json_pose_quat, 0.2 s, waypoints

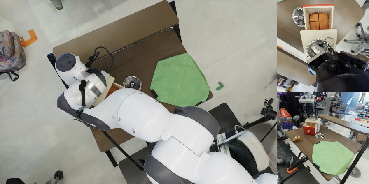R 666 306 135, 1 0 -100, -62 79 -1, 9. Camera 279 238 1197, 25 -13 -96, -45 -89 0
{"arm": {"position": [0.666, 0.306, 0.135], "rotation": [0.004, -0.327, 0.945, -0.002], "gripper": 0.009}}

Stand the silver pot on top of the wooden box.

{"arm": {"position": [0.666, 0.306, 0.134], "rotation": [-0.002, -0.324, 0.946, -0.001], "gripper": 0.035}}
